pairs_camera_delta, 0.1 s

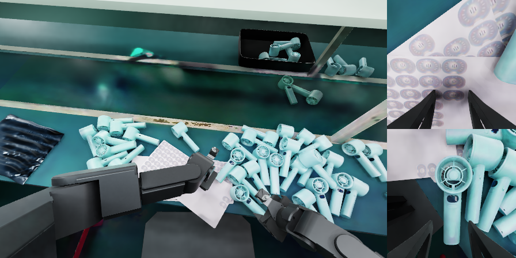R 215 255 547, -31 16 94, 66 -67 33, 47. L 22 191 650, 0 50 87, 82 49 -28, 44. Base. Camera 674, 0 -50 -87

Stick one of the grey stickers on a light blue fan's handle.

R: position x=-1 y=+2 z=+5 rotation rx=-0.8 ry=-0.4 rz=+0.2 grip=+1 | L: position x=+0 y=+0 z=+0 grip=-1 | base forward=+0 left=+0 turn_left=+0.0
